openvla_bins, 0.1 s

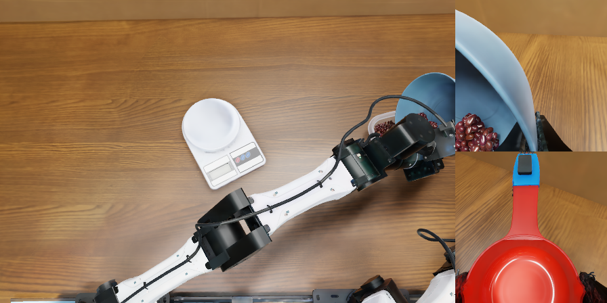R 532 129 707, 72 -21 66, 51 80 -30, 64. L 433 -5 771, 90 -8 43, 21 94 -27, 4. Camera 904, -2 -34 -94

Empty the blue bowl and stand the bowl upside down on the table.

128 128 128 128 128 128 68 132 126 125 130 141 123 0
